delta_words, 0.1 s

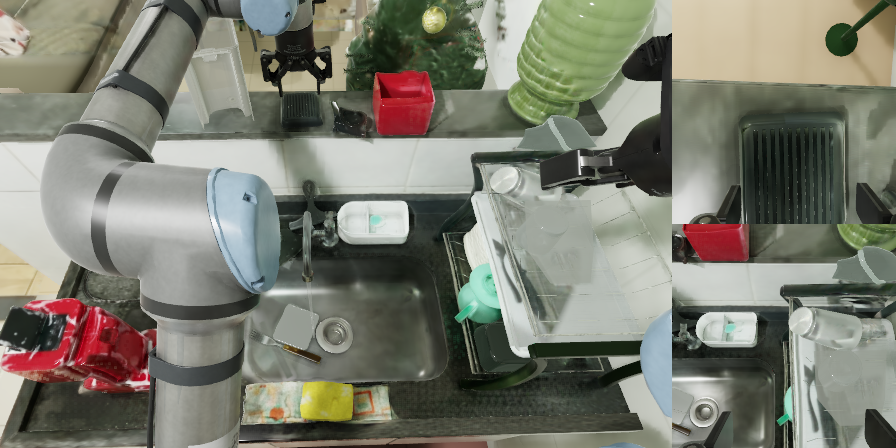R 301 354 299, 1 87 49, 100 -2 2, 88. L -73 546 709, 2 100 6, 100 -2 7, 79. Camera 901, 1 84 55, 100 -1 0

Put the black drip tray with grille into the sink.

L down 12 near 1 tipnear 1 open 1
